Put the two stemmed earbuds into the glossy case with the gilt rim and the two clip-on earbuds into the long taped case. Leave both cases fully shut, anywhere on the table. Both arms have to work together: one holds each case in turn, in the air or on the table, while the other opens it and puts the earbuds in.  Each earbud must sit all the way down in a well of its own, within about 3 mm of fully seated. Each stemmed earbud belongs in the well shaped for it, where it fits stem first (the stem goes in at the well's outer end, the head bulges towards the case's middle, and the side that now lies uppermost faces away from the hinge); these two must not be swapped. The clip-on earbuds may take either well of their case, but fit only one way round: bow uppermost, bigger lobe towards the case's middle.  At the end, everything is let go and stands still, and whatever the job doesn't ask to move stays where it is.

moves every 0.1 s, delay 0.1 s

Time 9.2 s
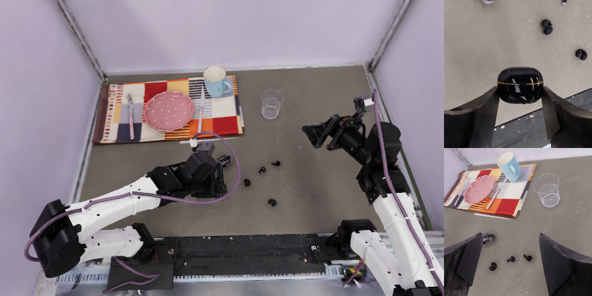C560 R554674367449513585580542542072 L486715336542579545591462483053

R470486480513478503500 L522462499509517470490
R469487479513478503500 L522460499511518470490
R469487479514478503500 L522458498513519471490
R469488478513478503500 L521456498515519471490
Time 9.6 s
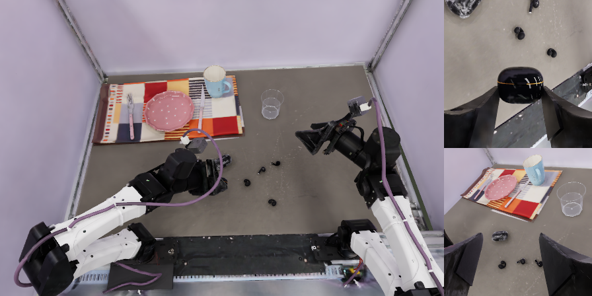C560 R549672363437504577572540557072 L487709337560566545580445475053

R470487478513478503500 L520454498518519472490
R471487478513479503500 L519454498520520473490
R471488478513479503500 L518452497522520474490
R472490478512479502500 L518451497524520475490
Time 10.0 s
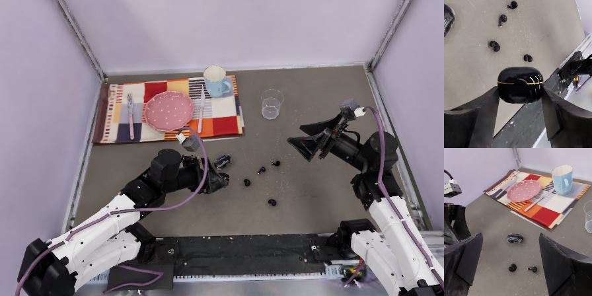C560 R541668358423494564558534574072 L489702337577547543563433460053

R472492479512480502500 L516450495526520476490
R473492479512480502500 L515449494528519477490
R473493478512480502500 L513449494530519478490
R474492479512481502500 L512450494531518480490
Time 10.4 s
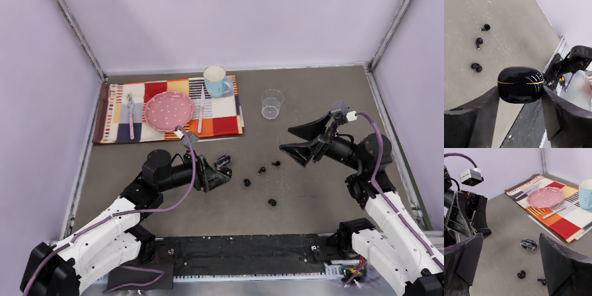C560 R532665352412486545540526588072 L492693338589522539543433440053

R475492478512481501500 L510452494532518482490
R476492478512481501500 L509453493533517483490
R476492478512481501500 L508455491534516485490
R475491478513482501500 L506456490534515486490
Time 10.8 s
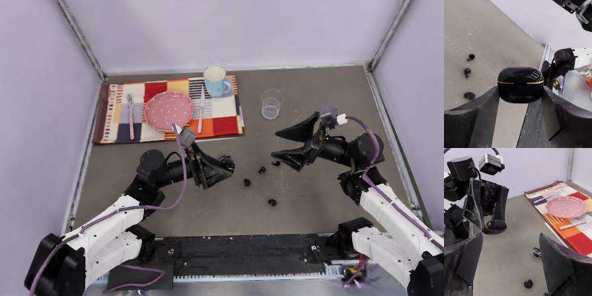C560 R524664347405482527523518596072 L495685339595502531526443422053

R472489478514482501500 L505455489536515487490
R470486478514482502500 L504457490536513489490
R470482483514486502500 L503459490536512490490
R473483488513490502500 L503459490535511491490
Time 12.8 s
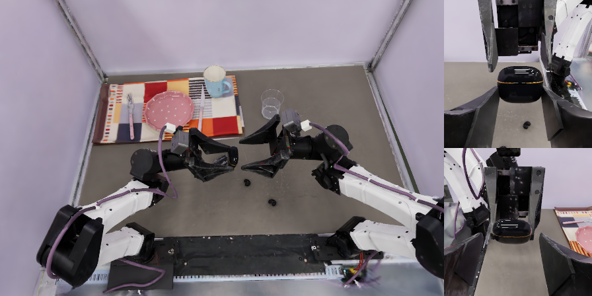C560 R503660338402479497497502600072 L497666336597476501501498400053

R499498502
hold
hold
hold
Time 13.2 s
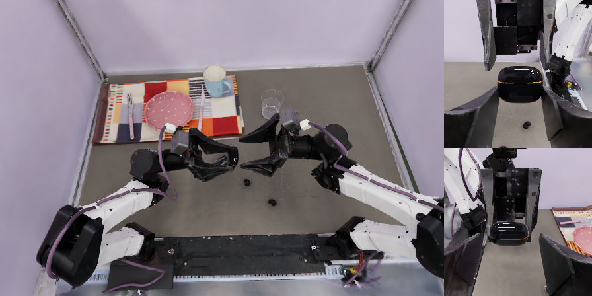C560 R503660339402479499498502600072 L497666336597476501501498400053

hold
hold
hold
hold
hold
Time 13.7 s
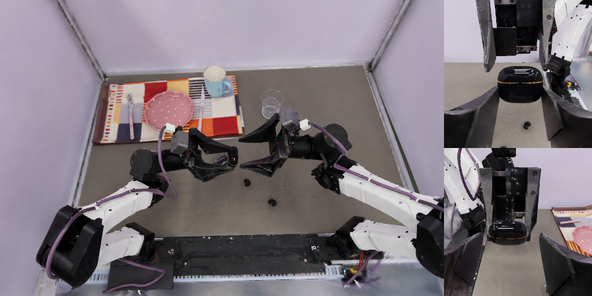C560 R503660339402479499499502600072 L497666336597476501501499400053

hold
hold
hold
hold
hold
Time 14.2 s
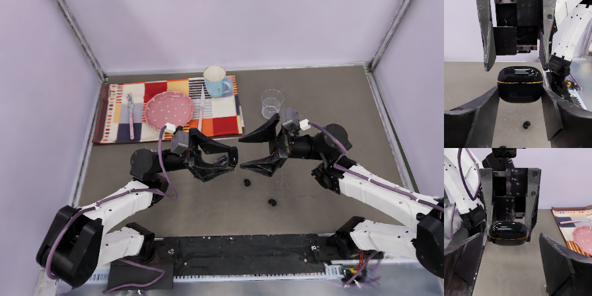C560 R503660339402479499499502600072 L497666336597476501501498400053

R498499499500500500492
R497498499500500500492
R494498498501500500494
R493499500
R491501501
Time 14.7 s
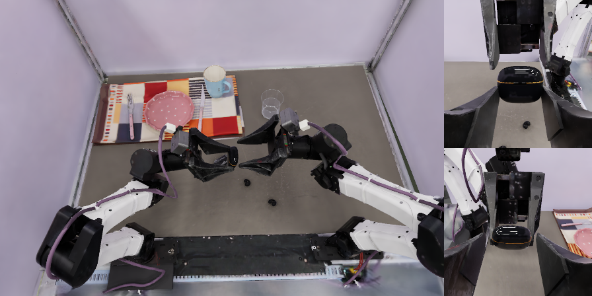C560 R502658337402478497497501600064 L497666336597476501501498400053

R491503502
R491505504499502498500
R493506505499502497500
R495506506499503497500
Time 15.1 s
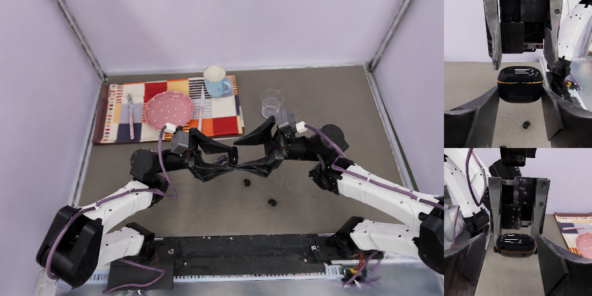C560 R499657336403478496496499600064 L497666336597476501501498400053

R497506505499503498500
R498507505498502498500
R499506505
R499506504
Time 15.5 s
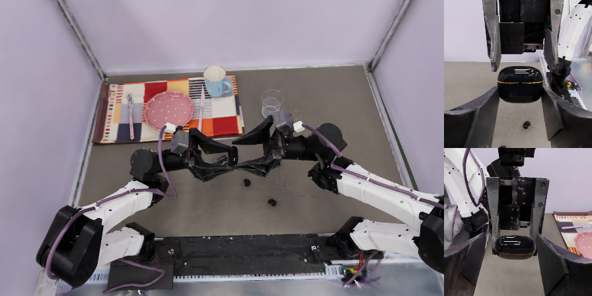C560 R499657336402478497497499600064 L497666337597476501501498400053

R499506504
R499504504
R500503503
hold
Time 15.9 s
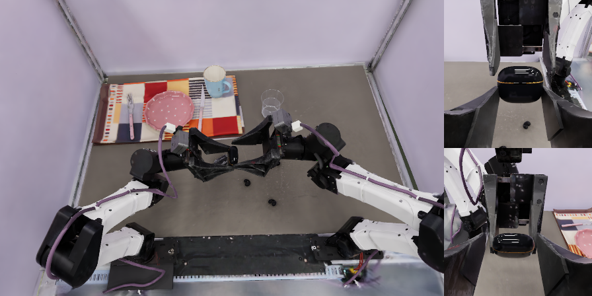C560 R498658337402480498498501600064 L497666337597476501501498400053

hold
hold
hold
R500500500501500500479
R500500499501500500479
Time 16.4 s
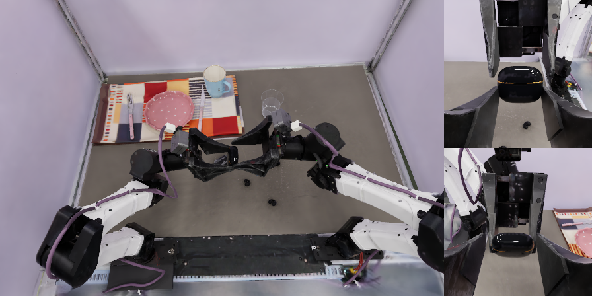C560 R498659337402480498498501600061 L497666337597476501501498400053

R500500499501500500485
R500500499500500500493
R500500499500500500493
R500500499500500500493
R500499499500500497490 L500500500500500504490
R499499499500500493490 L500501500500500507490
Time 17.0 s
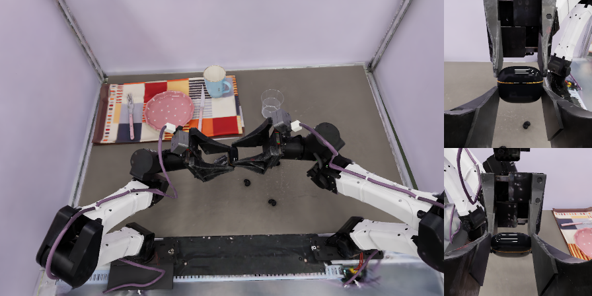C560 R498659338402480499498501600051 L497666336597476501501498400053

R498498500501500488490 L500501500500500513490
R498496500501501484490 L500499501501501516490
R498496500501501482490 L500500501500501520490
R497503500500502479490 L500507501499502523490
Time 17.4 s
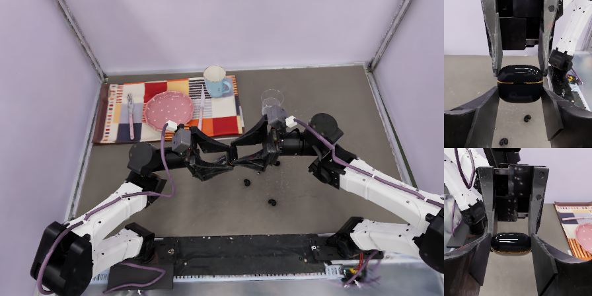C560 R497656337401490497497499600051 L497664336599485503503499400053

R496510500498503477490 L500514500497502525490
R496514500497503475490 L500518501496501526490
R495516500496502475490 L499520500495500526490
R494516499496502475490 L499520500495500525490
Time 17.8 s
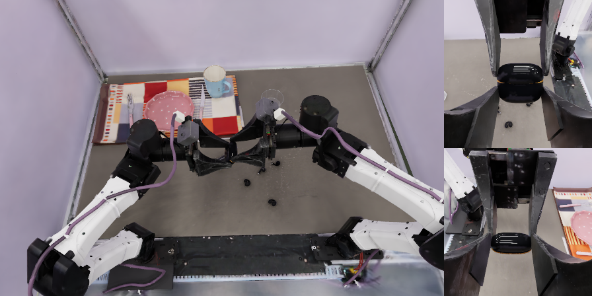C560 R496654338400508498497498600051 L496662337600504502502501400053

R494515499497502476490 L499518500496500525490
R494514500498502476490 L498515499498500525490
R493511500499502477490 L498512500499499524490
R492508500500501478490 L498510500500499524490
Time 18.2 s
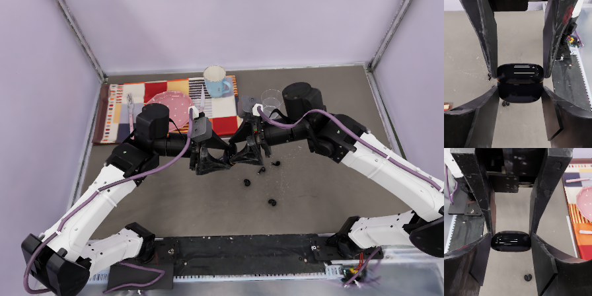C560 R495656338405531498498501600051 L496665336597526501502498400053

R493505499501500485490 L498508501500499517490
R494502500501500492490 L499505501500500510490
R496501499 L499503501500500504490
R497497499
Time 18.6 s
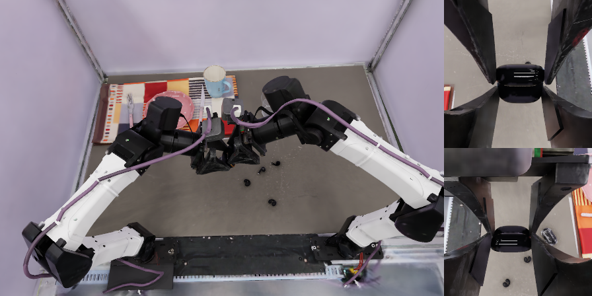C560 R494658338412547499499501600051 L495667337591541502503498400053

R497495498 L501497499
R497494498 L501496499
R497494498 L501497499
R498495499 L501497499
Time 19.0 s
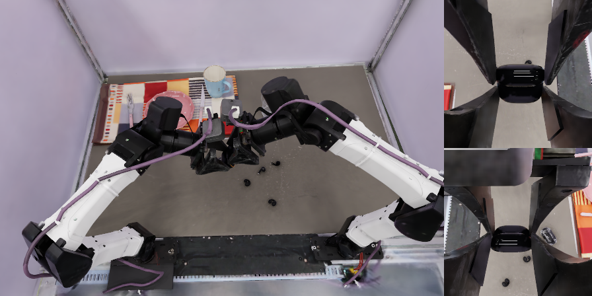C560 R494658338412547499499500600051 L495667337591542503503499400053

R498497499
R498498499
R498498499
R498498499
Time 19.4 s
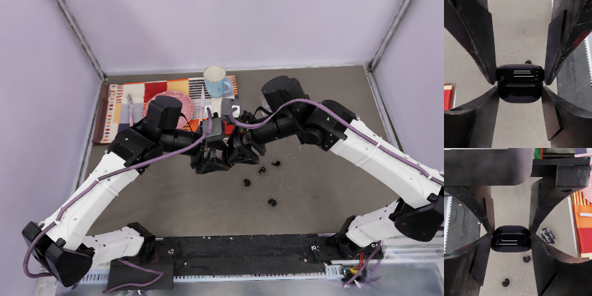C560 R494658338412547499499500600051 L495667337591542502503499400053

R498498499
R498498500
R498498500
R498498500
R498498500
R498498500
R498498500
R498498500
R498498500
R498498500
R498498500
R498498500
R498498500
R498498500501500502517
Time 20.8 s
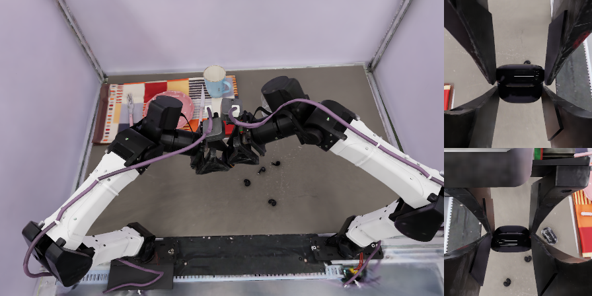C560 R494658338412547499500501600051 L495667337591542502503498400053

R498498500501500502517
R499500500501500501515
R506507499499500497500 L500497499
R508511498498500495500 L500496498503502499490
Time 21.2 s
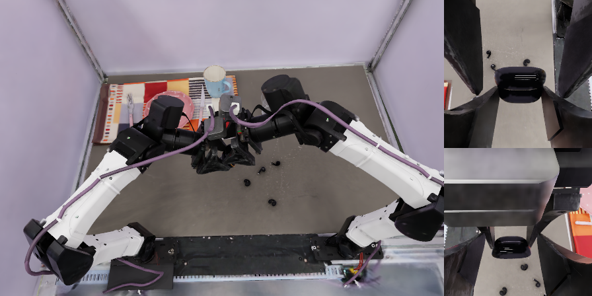C560 R491655338409542500499498600067 L495668337590544502505496400053

R509511497497500495500 L500496498503502499490
R508511497497500495500 L500496498502502499490
R507509498498500496500 L500496498502502499490
R506507499499500497500 L500496498
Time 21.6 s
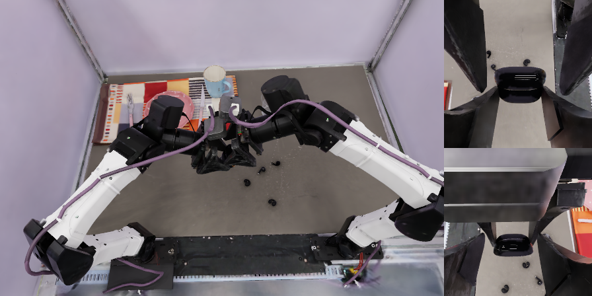C560 R492656338410544500499499600067 L495668337590544502505496400053

R509501500 L500496498
R512495500 L500496498
R519488500 L500496498
R525479499 L500496498
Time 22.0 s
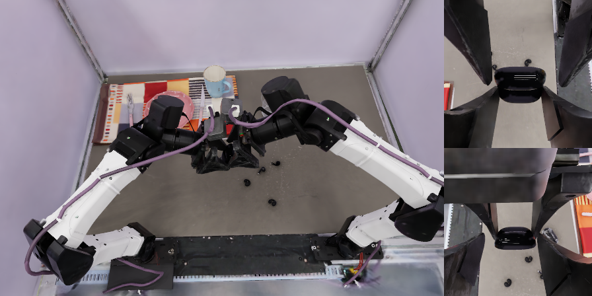C560 R494658338412548499500502600067 L495668337590543503504498400053

R527480501497503500500 L500498498
R527484502493507498500 L500500498
R520498504488511495500 L500501498
R515510505484514493500
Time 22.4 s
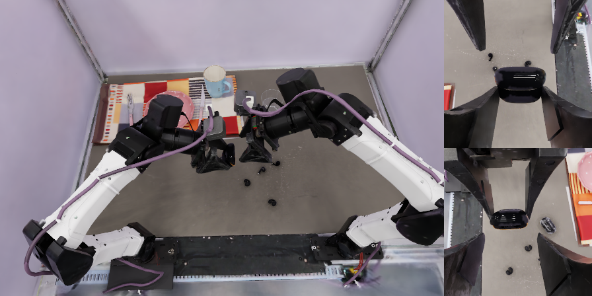C560 R502655340413550502505505600067 L496667337591542502503498400053

R510517506481517492500 L500501499499498497490
R507520511481520491500 L500501500499497494490
R506525514481522490466 L500501500499495489490
R506529517481523489466 L502503501499494485490
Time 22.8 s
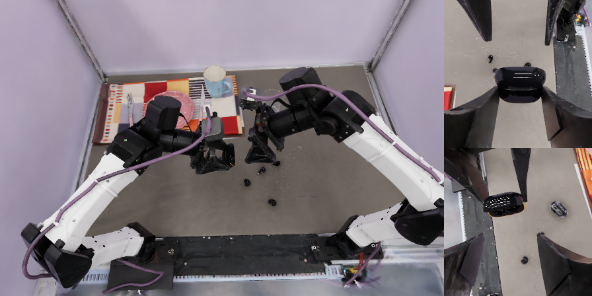C560 R506658340417555504516517597067 L495666336591541503503499400053

R507531517482524489475 L503503505498493482490
R507533517482525488500 L504499508499493480490
R508534517482525488500 L505496509499495479490
R508533517483526488500 L506494509500496478490
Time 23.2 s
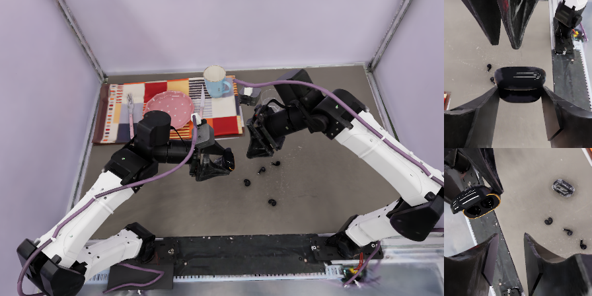C560 R508666343424565510538532587033 L495668334596526507507497400053

R509533517483526489500 L505493508500497478490
R509533517484526489500 L505492508501498477490
R509533517485527489500 L504491507501499477490
R509534517485527488500 L503490507502500477490
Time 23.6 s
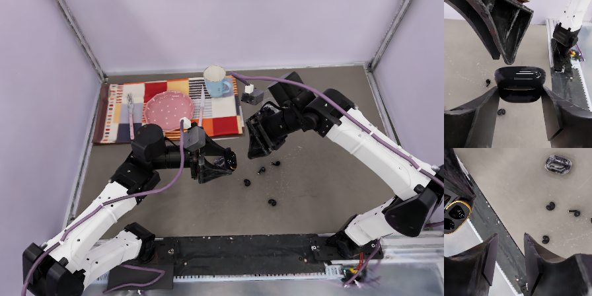C560 R510674347434573514559540571033 L496669335599507507508495400053

R509534516486527488500 L502489506503502477490
R510534517487528488500 L501490506503503477490
R511534516488528488500 L500490504503503480490
R512534516488529488500 L499489502504502483490
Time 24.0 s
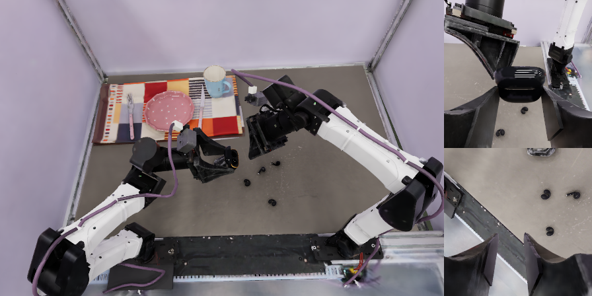C560 R513683350445582517576541550033 L498668336599489503502495400053

R512534517489529488500 L497488500504500487490
R512534517490529488500 L496489500503498490490
R513535517491529488500 L496496503500497494490
R513534516491530488500 L497503505497496497490
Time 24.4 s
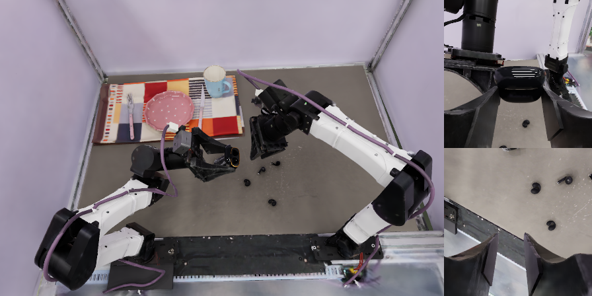C560 R515691352457588519589538526033 L498665335598478497498501400053

R513534516492530488500 L497507507495496498490
R513534517494530487500 L498508508495496499490
R514535517495530487500 L499505508496496499490
R515535517496531487500 L500500506498497499490
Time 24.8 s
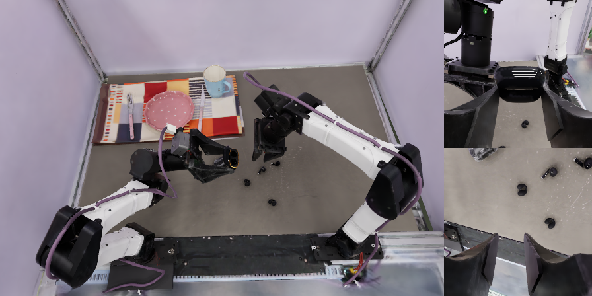C560 R518700355470594519595530501033 L497666335597477498498499400053

R515534518497531487500 L500498504
R515534519498531486500 L500499503
R514534519499531486500
R515535518500531486500
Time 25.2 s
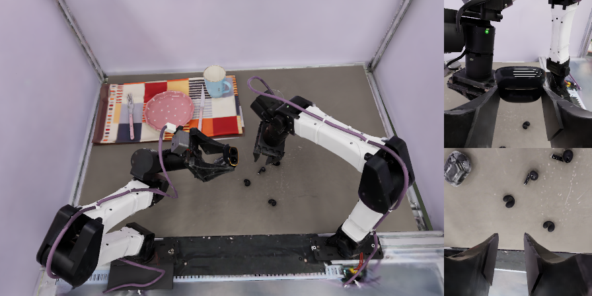C560 R521708357485597519595519475033 L497666336597476501500498400053

R517535517501531485500
R517533516502529485500
R515525515503523488500
R514523513503520488500
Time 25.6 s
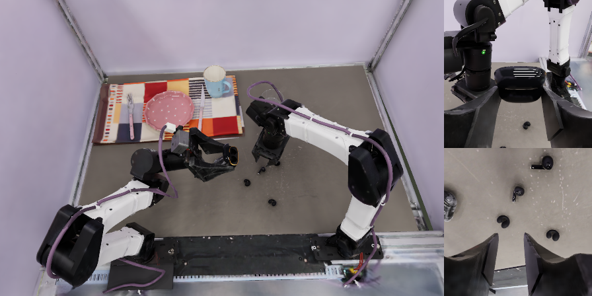C560 R523717360500598519587509452033 L497666337597476501501498400053

R514520512504518489500
R513519511504516489500
R513518510503515490500
R513516508503513490500
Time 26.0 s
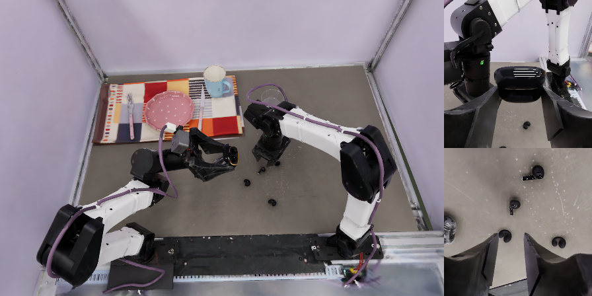C560 R524721362508598519580505440033 L497666337597476501501498400053

R513515508503512490500
R513515507503511490500
R513516507503511490500
R513514506503509491500
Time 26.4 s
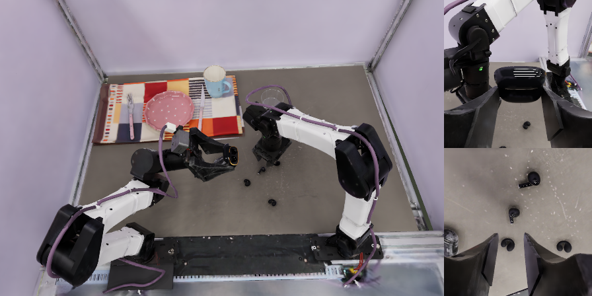C560 R525724363513597519574503433033 L497666337597476501501498400053

R512511505502506491500
R511509504502504492500
R510507504502503493500
R510506504502503493500
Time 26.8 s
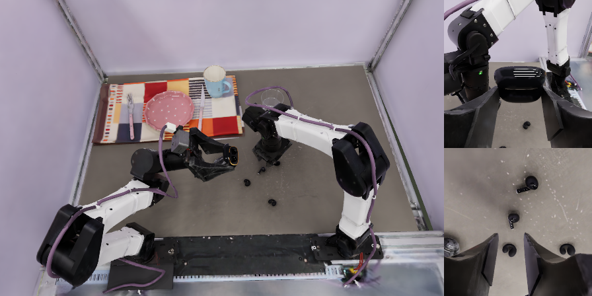C560 R526725363515597518571502430033 L497666337597476501501498400053

R510506503502502493500
R509505503502502494500
R506504502501501495500
R504502500
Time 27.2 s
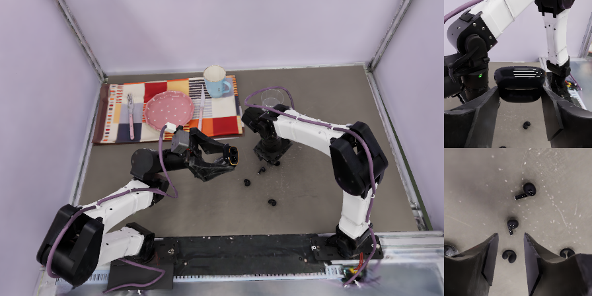C560 R527726365520596520570501428033 L497666337597476501501498400053

R502501499
hold
R500499498
R499499498
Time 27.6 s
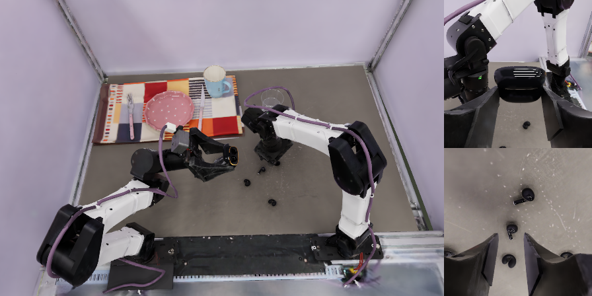C560 R528727365522595521569500428033 L497666337597476501501498400053

R499499498
R499499498
R499499499
R498499499
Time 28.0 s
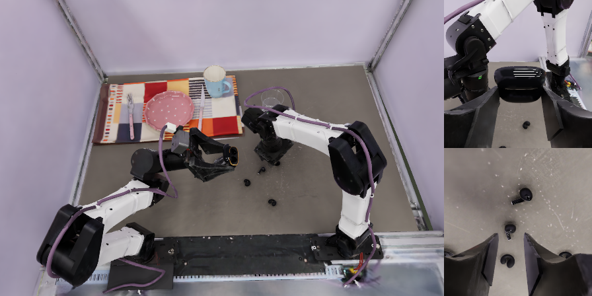C560 R529727365522595520569499428033 L497666337597476501500498400053

R498499500
R498499500
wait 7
R496502499499500502500
R494505498498499504500
R491510496496498506500
R489514495495498507500
R491519496495498506500
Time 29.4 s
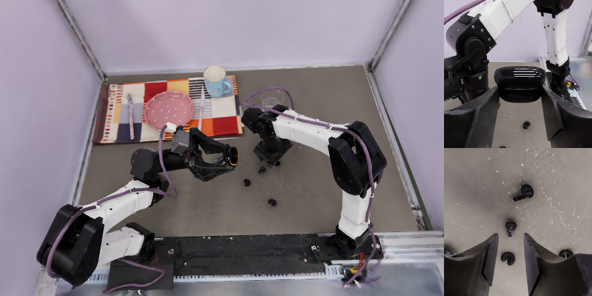C560 R527727364520596519569500428033 L497666337597476501500498400053

R495522496495498505500
R499520496496498503500
R501518497497499502500
R502516499
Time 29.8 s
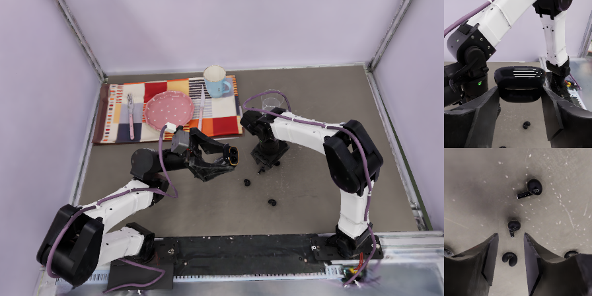C560 R525731363516597516571500429033 L497666337597476501500498400053

R503516500
R504516500
R504516500
R505516499
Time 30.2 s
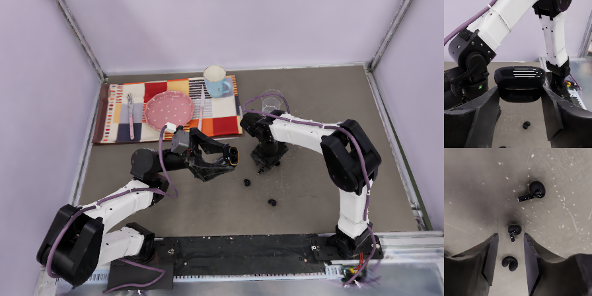C560 R525734363516598516571500429033 L497666337597476501500498400053

R505513499
R504511499
R504508499
R504508499
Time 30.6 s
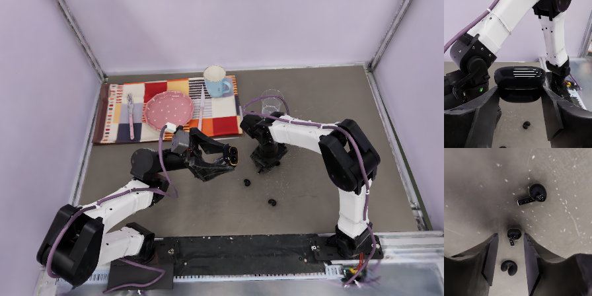C560 R525735363516598516571500429033 L497666337597476501500498400053

R505508499
R505508498
R504506498
R503504499
hold
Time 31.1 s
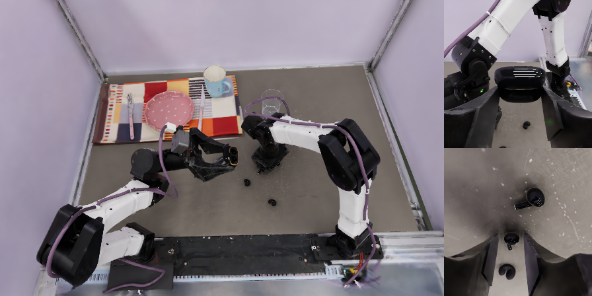C560 R525737363515598515571500430033 L497666337597476501500498400053

hold
hold
hold
R500501500500500500477
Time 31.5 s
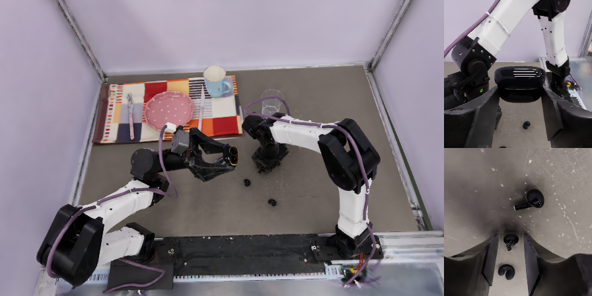C560 R526737363515598514571499430033 L497666337597476501500498400053

R500501500500500500477
R500500500500500500483
R500500500500500500494
R500500500500500500494
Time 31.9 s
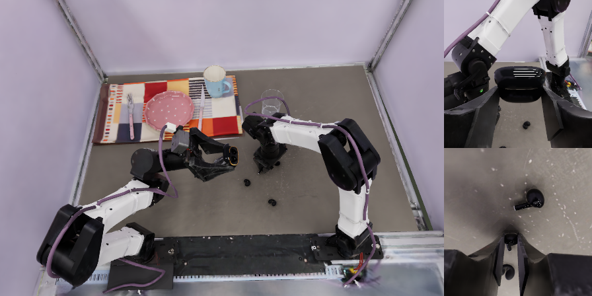C560 R526737363515598514571499430017 L497666337597476501500498400053

R500500500500500500494
R500500500500500500504
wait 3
R500493500
R500486500
R499473499501499504500
R498460498503497507500
R496451496506494514500
R494446496510491520500
R493451493511488523500
